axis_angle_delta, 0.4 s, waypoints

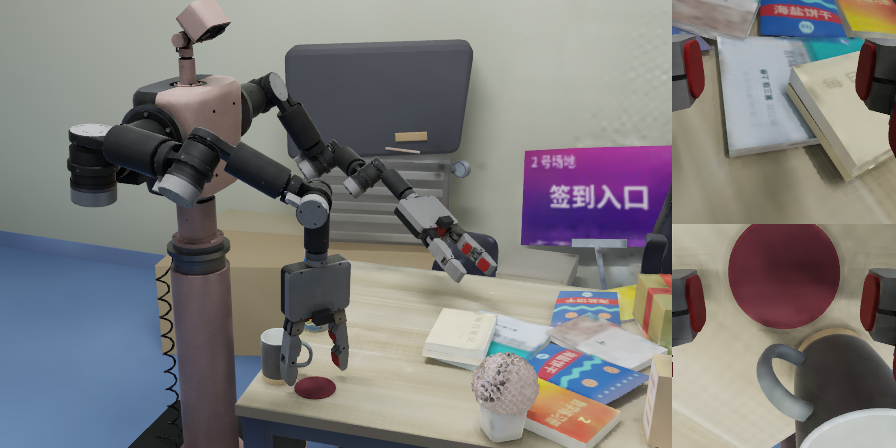R 437 -284 41, -4 4 -100, -67 -74 0, 106. L 703 151 139, 75 -46 -47, -47 -88 10, 106. Camera 993 -1679 931, -32 88 -34, 94 34 0

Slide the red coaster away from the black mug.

right position: 0.0 0.0 -0.4; rotation: -0.43 -0.29 0.85 0.4; gripper: 10.6
left position: 0.0 0.0 0.0; rotation: 0.93 0.36 0.00 0.7
